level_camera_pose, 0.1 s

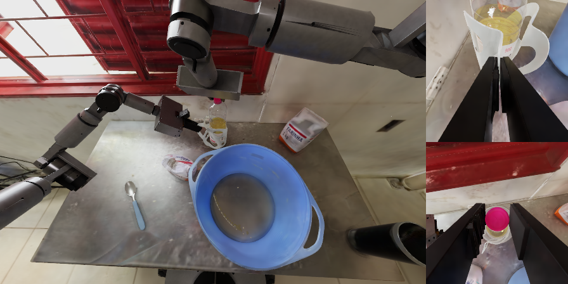R 9 310 378, 13 78 61, 98 0 -21, 29. L -73 461 370, 77 64 6, 14 -8 -99, 3. Base. Head 3 57. Camera 580, -2 84 54, 100 2 0
R502577345513578561598500479029 L482615342577564506514492401003 B500500500 E500500

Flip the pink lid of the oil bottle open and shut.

R502578345511586550598500479026 L482615342577564506514493401000 E500499
